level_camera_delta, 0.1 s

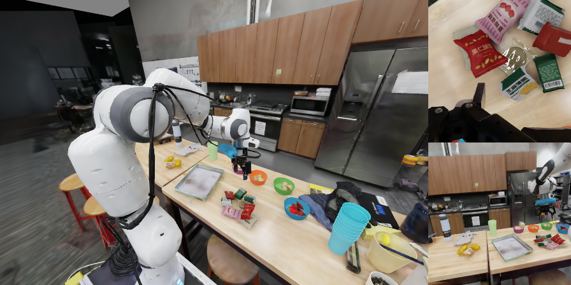R 110 500 608, -1 99 -17, -37 15 91, 88. Camera 701, -2 44 90, 100 5 0

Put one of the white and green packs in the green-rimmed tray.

R530532522491528498500
